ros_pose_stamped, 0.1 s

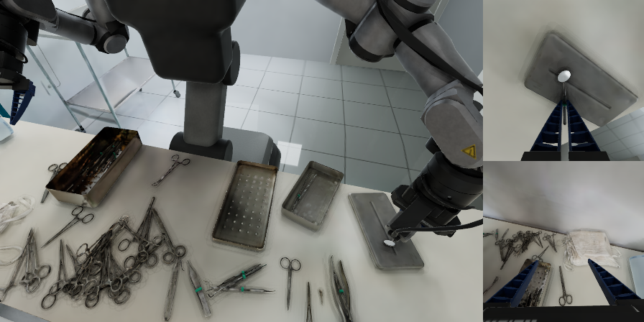R 338 -313 231, 78 21 -59, 28 -96 3, 101. L 244 623 25, 0 0 -100, -62 -78 0, 8. Camera 620 328 536, -69 -18 -71, -25 97 0
right_pose: {position: {x: 0.3382, y: -0.3134, z: 0.2312}, orientation: {x: -0.882, y: -0.133, z: -0.449, w: 0.051}}
right_gripper: {position: 0.1010}
left_pose: {position: {x: 0.2444, y: 0.6228, z: 0.0255}, orientation: {x: -0.944, y: 0.329, z: 0.000, w: 0.001}}
left_gripper: {position: 0.0082}

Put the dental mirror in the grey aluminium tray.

left_pose: {position: {x: 0.2445, y: 0.6228, z: 0.0261}, orientation: {x: -0.945, y: 0.328, z: 0.000, w: 0.001}}
left_gripper: {position: 0.0000}
